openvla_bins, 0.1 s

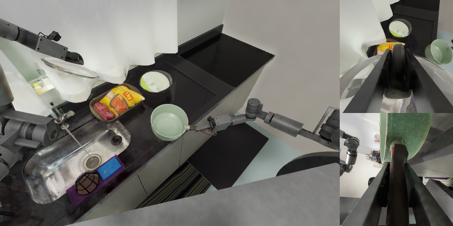R 154 88 893, -97 23 2, 10 33 94, 17. L -379 -225 633, 35 2 94, 85 42 -33, 16. Base. Head -11 52. Camera 892, 0 -62 -78

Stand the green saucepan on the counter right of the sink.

124 125 131 126 129 127 0 133 131 132 131 130 128 0 128 128 128 128 128
